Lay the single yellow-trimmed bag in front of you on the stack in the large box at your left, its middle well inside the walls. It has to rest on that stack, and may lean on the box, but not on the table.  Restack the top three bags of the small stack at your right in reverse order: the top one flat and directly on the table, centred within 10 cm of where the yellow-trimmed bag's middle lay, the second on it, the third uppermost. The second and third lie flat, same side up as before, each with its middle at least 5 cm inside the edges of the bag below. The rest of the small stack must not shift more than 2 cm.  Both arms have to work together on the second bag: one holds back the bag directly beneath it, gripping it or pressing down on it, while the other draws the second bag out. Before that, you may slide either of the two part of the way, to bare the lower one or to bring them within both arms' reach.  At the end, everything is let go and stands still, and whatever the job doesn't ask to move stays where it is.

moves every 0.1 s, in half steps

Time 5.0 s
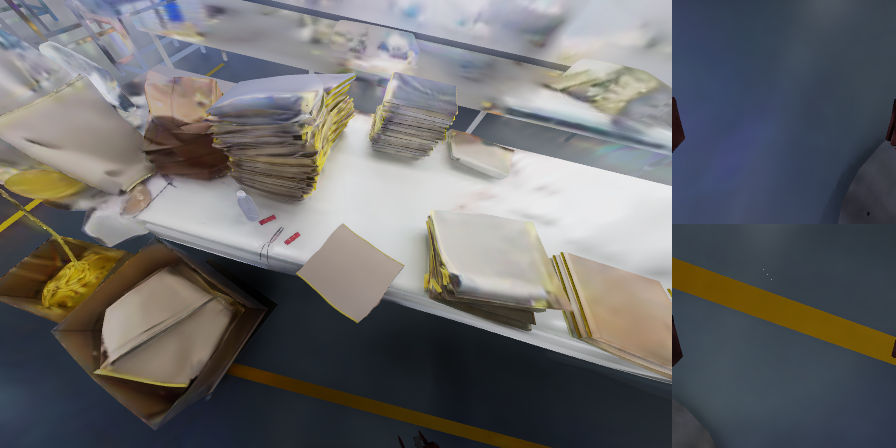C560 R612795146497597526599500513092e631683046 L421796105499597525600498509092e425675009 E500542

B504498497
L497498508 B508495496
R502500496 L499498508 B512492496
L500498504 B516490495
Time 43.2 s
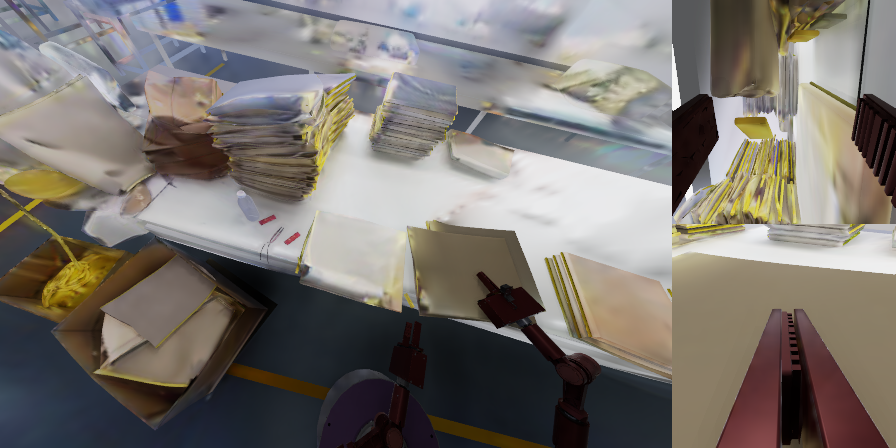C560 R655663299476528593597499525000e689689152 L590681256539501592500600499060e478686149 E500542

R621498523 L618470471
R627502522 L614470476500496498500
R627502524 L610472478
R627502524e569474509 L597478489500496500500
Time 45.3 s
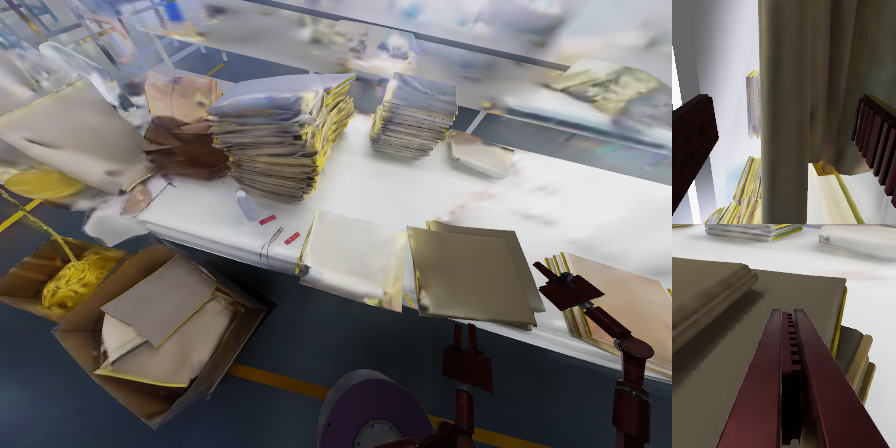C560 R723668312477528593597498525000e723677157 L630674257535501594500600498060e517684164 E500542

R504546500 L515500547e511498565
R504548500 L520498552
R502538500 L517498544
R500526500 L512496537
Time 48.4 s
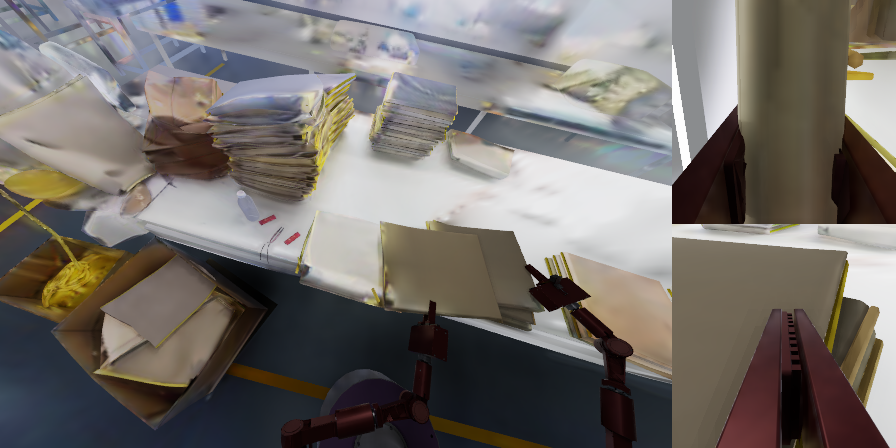C560 R724677312477527594597499524000e720679155 L600674274536500593500600499021e486688182 E500542

R500504500 L387506515
L387504515
R498504498 L389502514
R498504498 L387502515
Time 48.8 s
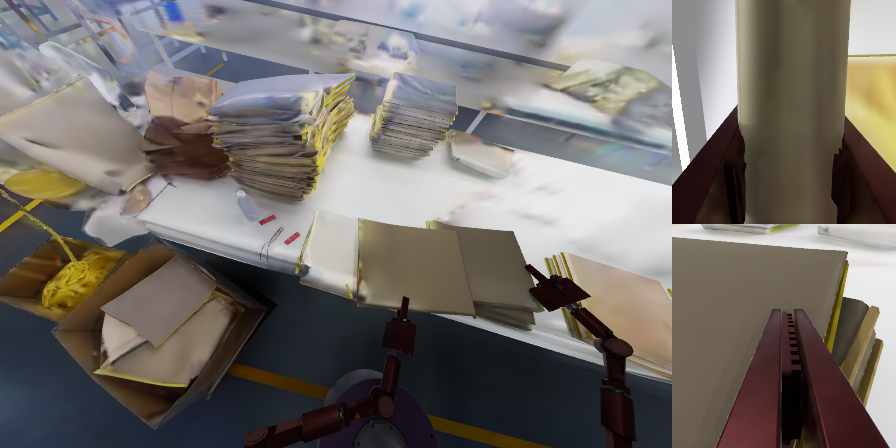C560 R724677312477527594597499524000e720679155 L576674277536501593501600499021e463685180 E500542

L387502513
R500504500 L387500513
R500504500 L389498514
R500504498 L387498515e402448471
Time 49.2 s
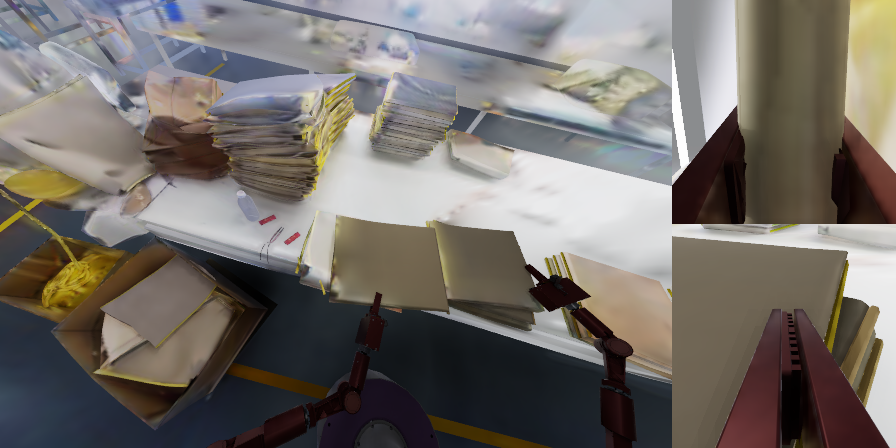C560 R724677312477527594597499524000e720679155 L552674280535501594501600499021e441676176 E500542

R498504498 L387498515e406442466
R498504500 L389500512
L400510509500504502490
L412520506500508502490
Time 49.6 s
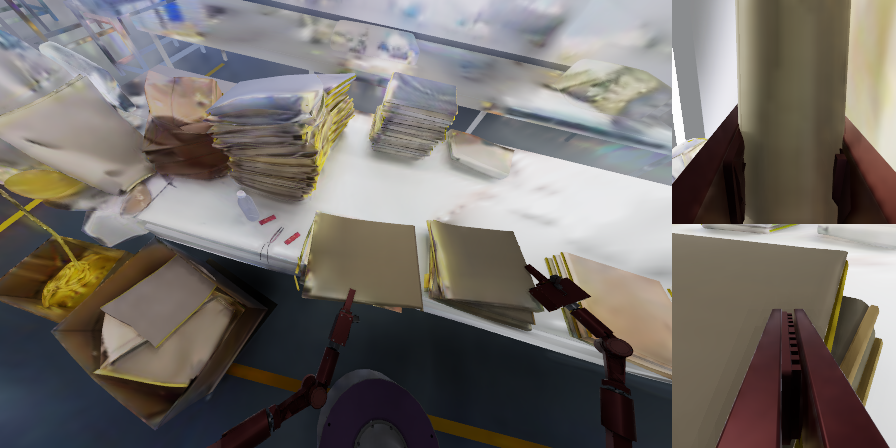C560 R724677312477527594597499524000e720679155 L529675283537501593502600498021e422662172 E500542

R500504498 L436538499500514504490
R500504498 L455554495502518504490e454444501
L471558495502516502490e474468505
L485558494500512502490
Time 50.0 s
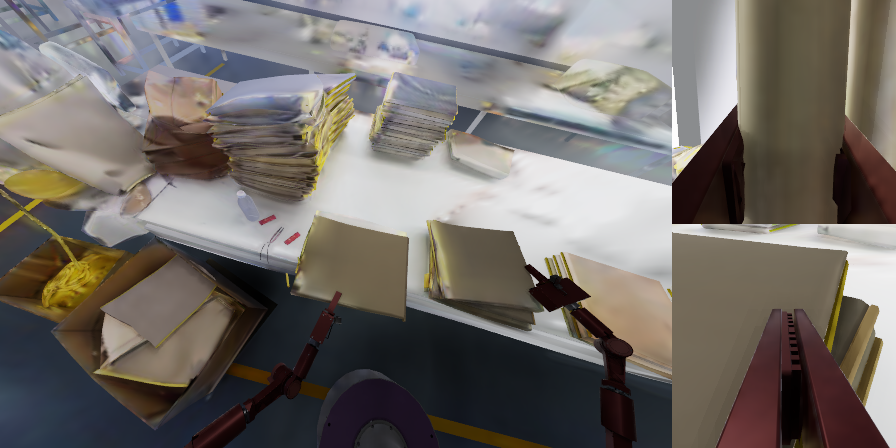C560 R724677312477527594597499524000e720679155 L520687282548501588501600498022e412651172 E500542

L495540494500508502490
L500526498
L500516500
L500508500
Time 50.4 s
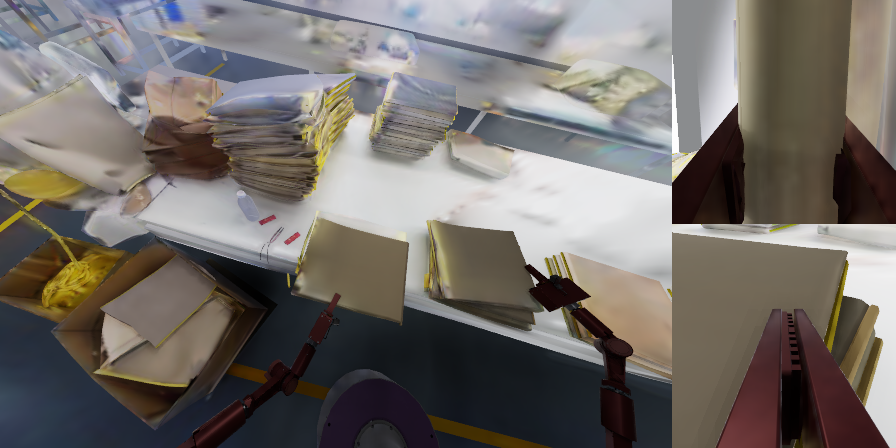C560 R724677312477527594597499524000e720679155 L520691281550501587500600499022e412651174 E500542

L500504500
hold
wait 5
R500496500 L500502500500500500540
R498488500 L500502500500500500540
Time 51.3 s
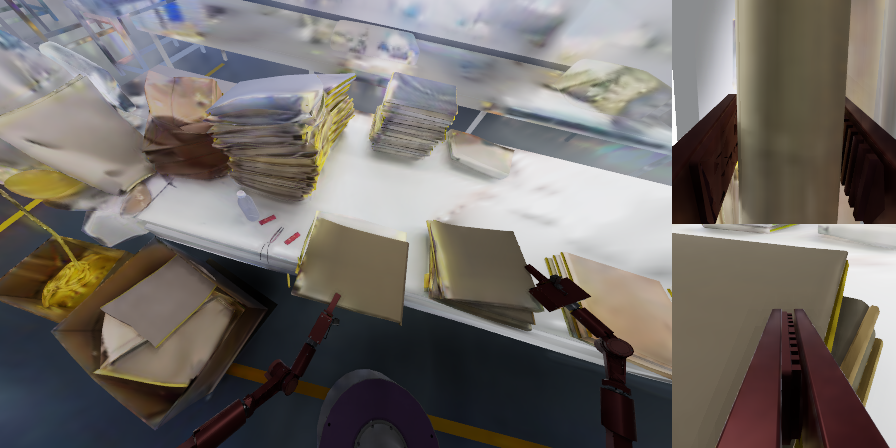C560 R723677312477527593597499524000e720679155 L520692281550501587501600499048e413651174 E500542

R484482498 L500500500500500502524
R472476499
R446478500 L497500494
R421480499 L495500491
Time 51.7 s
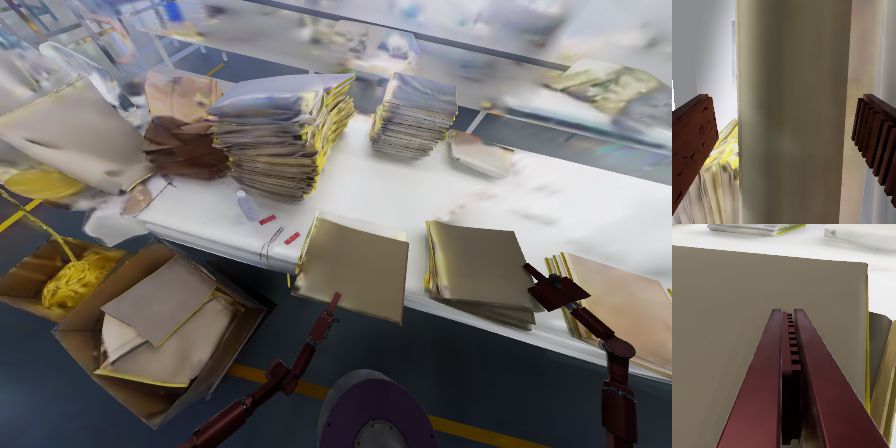C560 R715672311477528593597499524000e718679155 L520692281550501587500600499060e412650174 E500542

R397490497 L483500474
R385498499 L475500458
R383504499 L473502453
R385504499 L470502449
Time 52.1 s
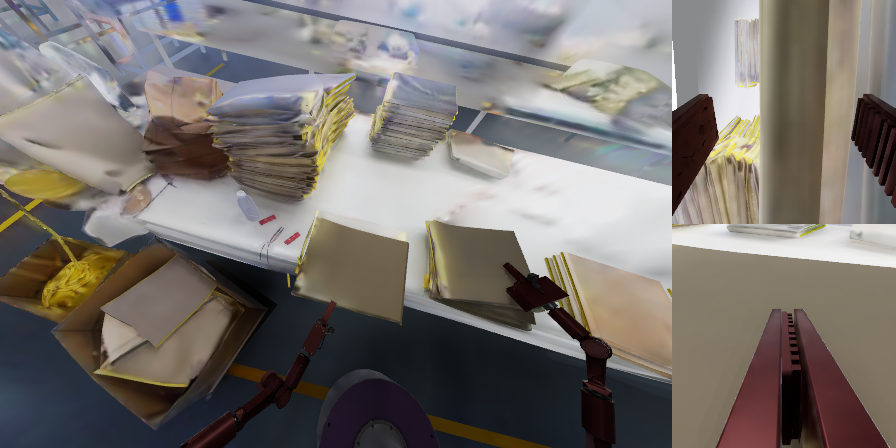C560 R690672311477528593597499525000e709684155 L515691272550501587500600499060e409645170 E500542

R407512498 L477504460
R429518498 L485504475
R458522499 L493502489
R480522500 L498500496
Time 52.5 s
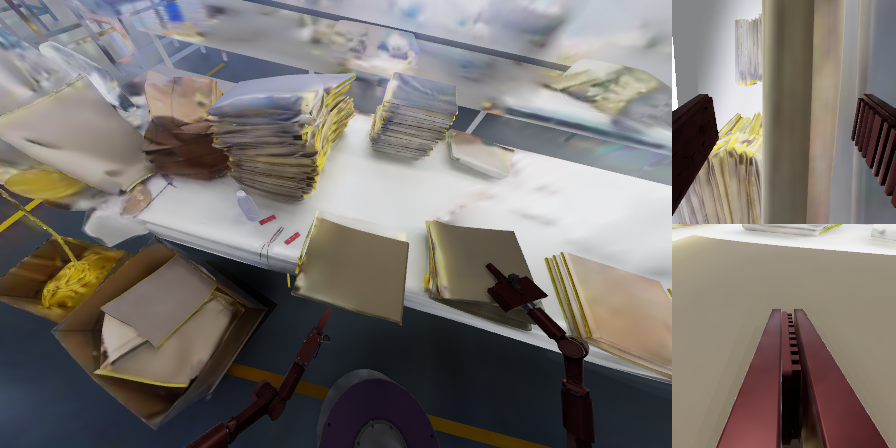C560 R677675311476527593597499525000e700687155 L512692268549501587500600499060e406642168 E500542

R492518501
R500510500
R500506498
R500504498
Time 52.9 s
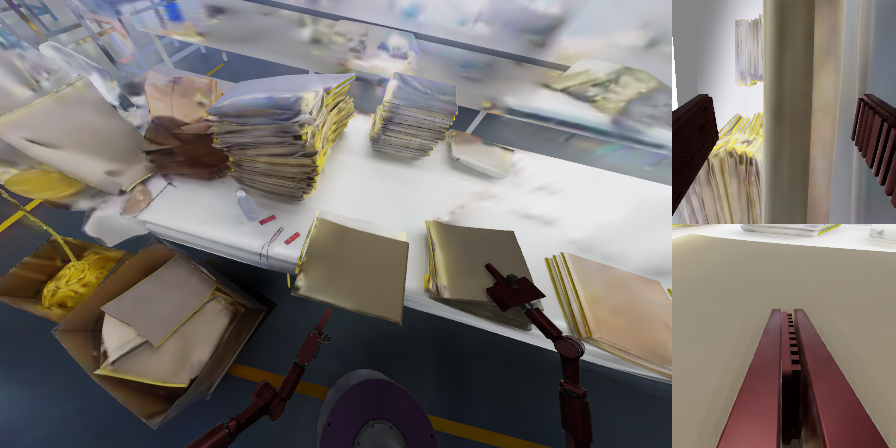C560 R677676311477527593597499525000e699687155 L512692268550501587500600499060e407642168 E500542

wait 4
L513500495
R498502500 L525498489
R497500494 L550496478
R497500488 L573494472
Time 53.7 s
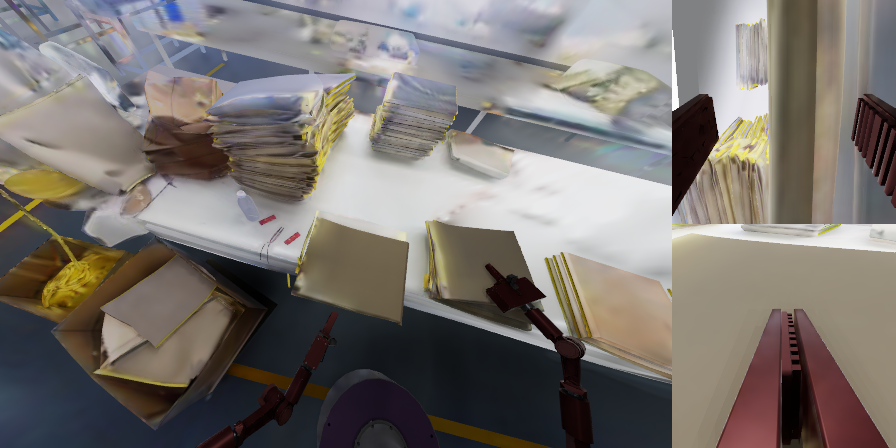C560 R676676311476527593597498525000e699687154 L520691264549501587499600499060e410647166 E500542

R494502479 L597492465
R493504469 L611490464
R491504457 L619488467
R488506449 L621490469
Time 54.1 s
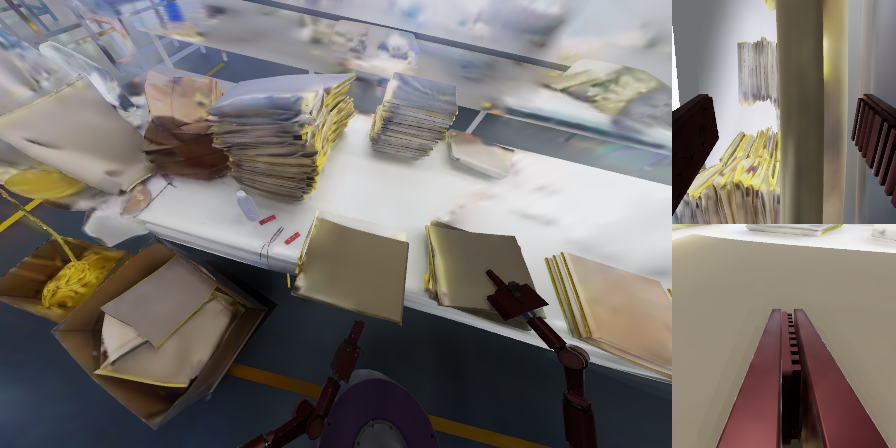C560 R674676303476527593597499525000e699687147 L544689257549501587499600499060e424663162 E500542

R489506451 L623488469
R489504453 L621486469
R494496462 L622488475500502496500
R497488472 L624488479
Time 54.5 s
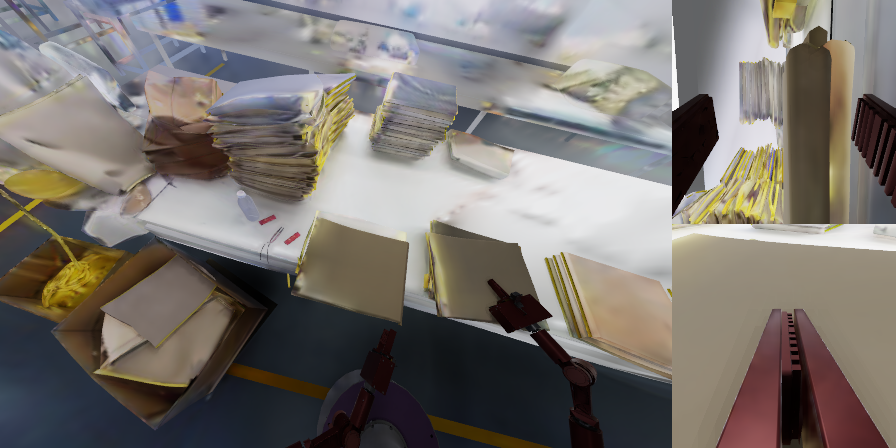C560 R672676294476527593597499525000e699687139 L570687250550501586500600499060e446678157 E500542

R512474483 L627488482e624550475
R527464489 L625488488e626542478
R553460488502500502500 L626486492
R573460486 L628484496
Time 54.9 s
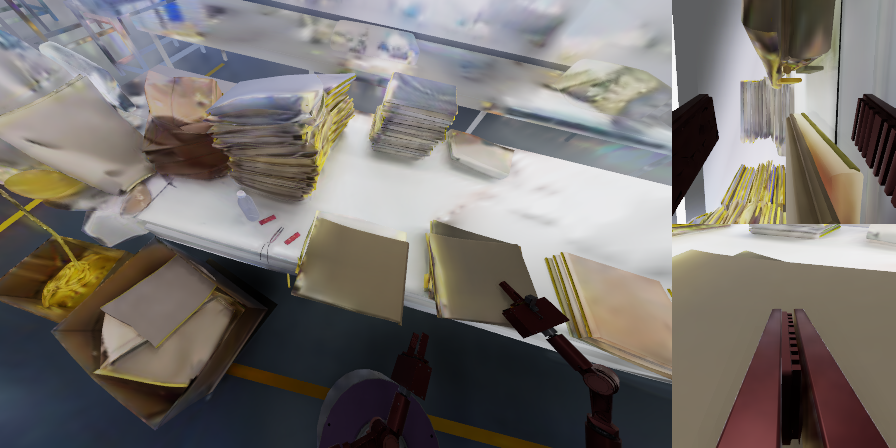C560 R680668291476527593597500525000e705684137 L597685248550501586500600498060e473686155 E500542

R597466486504500502500 L629484498
R611472484506500501500 L628486496
R601478483504500502500 L624486497
R585480485504500502500 L619486499
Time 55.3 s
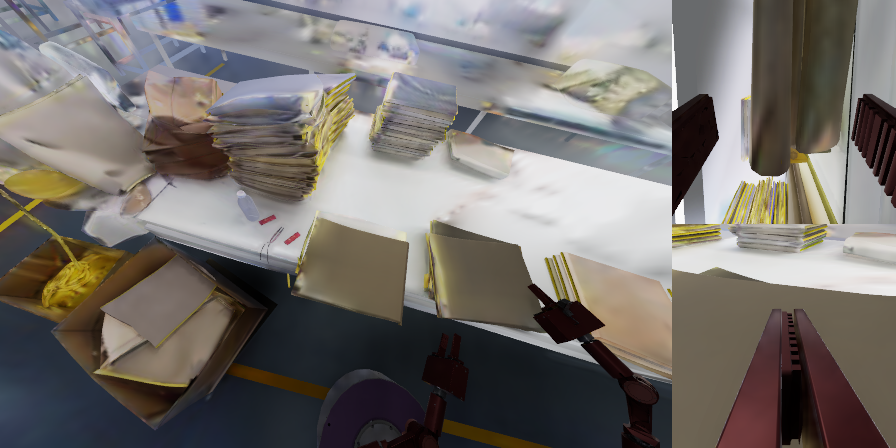C560 R701662288475523594597500526000e719677132 L624683248550501586500600498060e498688159 E500542

R559488490 L605488505
R538494494 L591490508e581488544
R518496498 L570494510e560488548
L552494512
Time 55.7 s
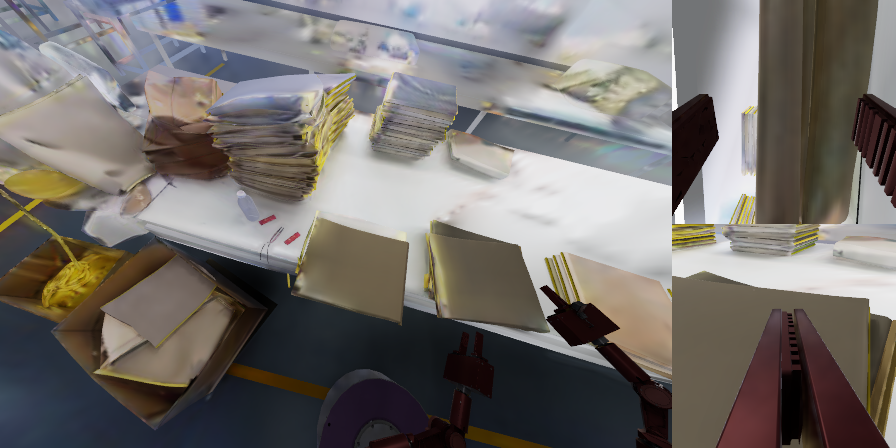C560 R709660287475522594597500525000e723674129 L642682249551501586500600498060e514685166 E500542

L533496510
L519498506
L508500503e504500522
Le496502519
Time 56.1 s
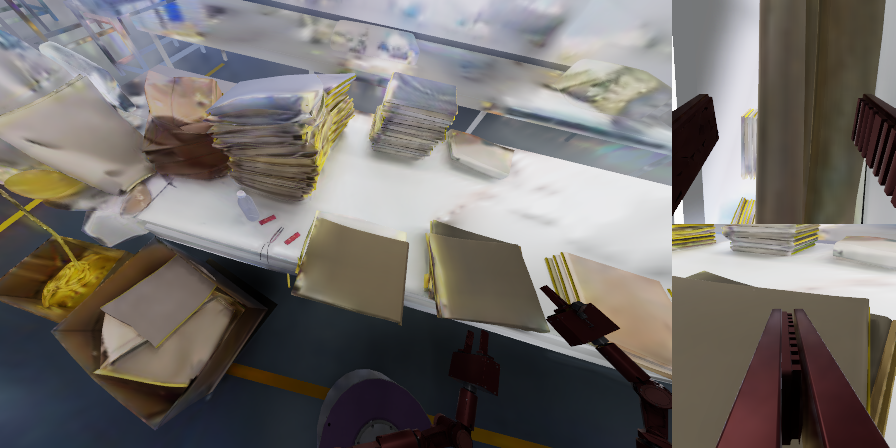C560 R709660287475522594597500525000e723674129 L646682250551501586500600498060e518684169 E500542

hold
hold
hold
L505500506
L508500513
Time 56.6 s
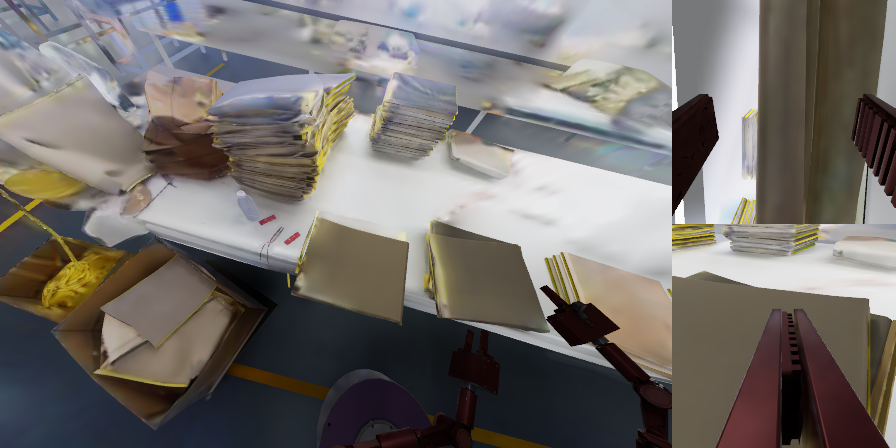C560 R709660287475522594597500525000e723674129 L646682251551501586500600499060e519684171 E500542

L515500527
L520500538500498500500e521490548
L525498546e529486559
L528496549
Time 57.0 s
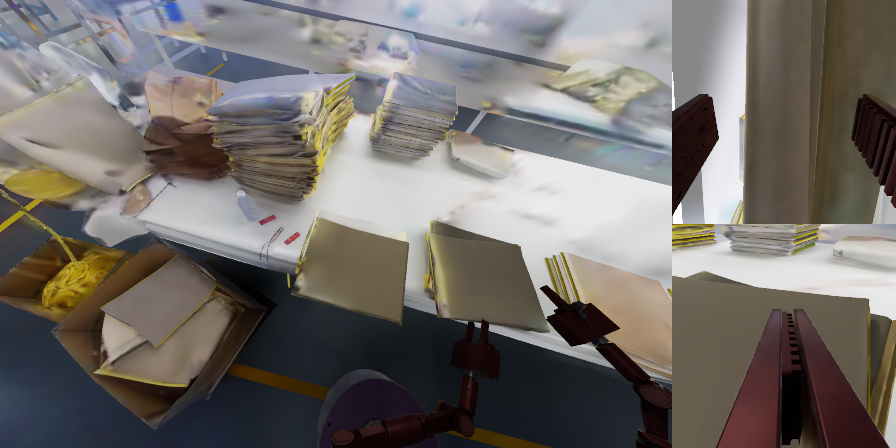C560 R709660287475522594597500525000e723674129 L651682259550501587500600498060e523682179 E500542

L523496542
L520496534
L515498523e515486541
L508498515e506490540
